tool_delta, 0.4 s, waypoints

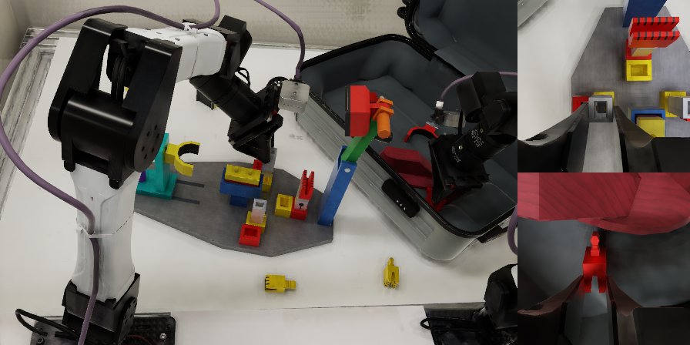R 433 650 530, -6 97 25, 99 2 17, 20. L 95 598 558, 76 64 -10, -13 0 -99, 21. Camera 710, 10 76 64, 99 -13 0

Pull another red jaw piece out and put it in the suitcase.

R499501501499500500480 L501502498500501500479
